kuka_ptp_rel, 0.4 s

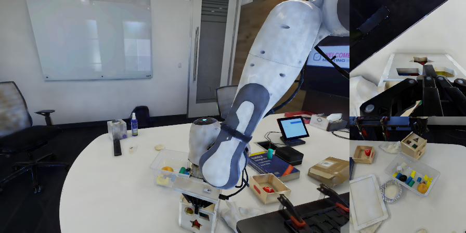R joints 65 30 -10 -138 19 166 78, 292 379 133, -1 0 -100, 65 76 -1, 1. Camera -149 614 669, 89 -29 -34, -30 -95 2

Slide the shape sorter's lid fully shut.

PTP_REL {A1 3.20, A2 -4.66, A3 -3.28, A4 -1.32, A5 -1.55, A6 -3.46, A7 1.44}
GRIP(0.0)
